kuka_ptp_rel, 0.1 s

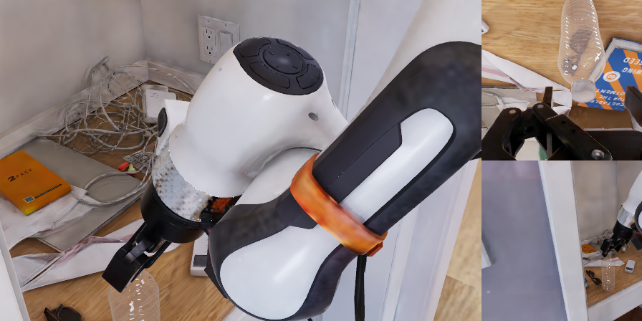R joints 5 4 2 -144 -6 178 5, 580 81 207, 49 7 -87, -15 99 0, 74. Camera 175 398 704, 51 -64 -58, -78 -63 0

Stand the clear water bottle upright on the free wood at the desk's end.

PTP_REL {A1 -0.53, A2 0.46, A3 0.64, A4 0.37, A5 0.93, A6 -0.11, A7 -0.82}
GRIP(59.8)
